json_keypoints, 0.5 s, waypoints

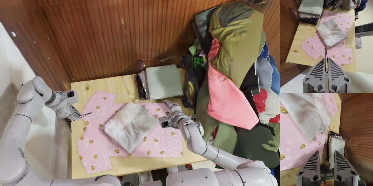R 514 -91 110, 74 11 -67, 66 10 74, 66. L 482 379 210, 4 -30 -95, -99 -14 0, 10. Camera -90 151 1303, 52 -8 -85, -16 -99 -1
{"right": {"points": [426.0, -103.8, 190.6, 485.9, -95.3, 78.5, 542.6, -86.6, 142.3]}, "left": {"points": [477.0, 415.3, 324.7, 467.6, 376.8, 210.4, 497.0, 381.1, 210.4]}}

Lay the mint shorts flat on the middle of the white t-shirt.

{"right": {"points": [485.0, -119.8, 170.3, 544.2, -119.1, 57.4, 602.5, -119.0, 120.8]}, "left": {"points": [477.1, 415.5, 324.8, 469.9, 377.3, 210.5, 494.9, 381.0, 210.5]}}
